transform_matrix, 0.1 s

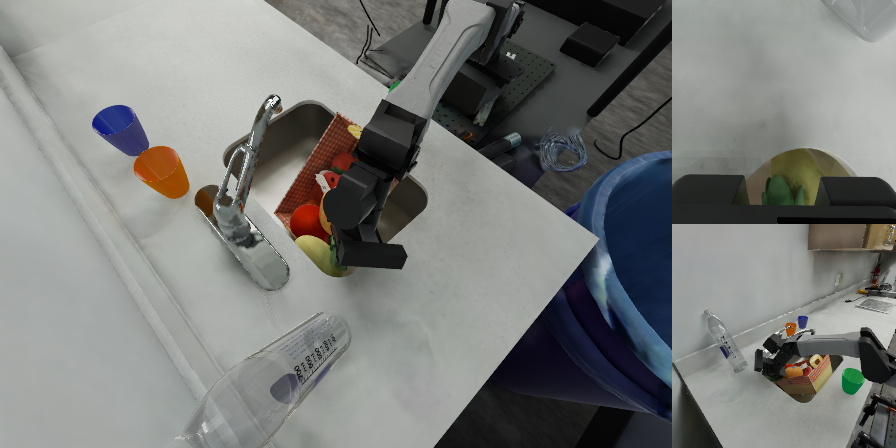R 602 135 -41, 47 21 -86, 73 -63 25, 13. Camera 757 289 515, -30 -33 -89, -74 67 0
matrix: 0.489 0.734 0.471 0.602 0.745 -0.633 0.212 0.135 0.454 0.247 -0.856 -0.041; gripper: 0.013

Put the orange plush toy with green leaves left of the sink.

matrix: 0.471 0.727 0.499 0.604 0.743 -0.632 0.219 0.136 0.475 0.268 -0.838 -0.014; gripper: 0.000
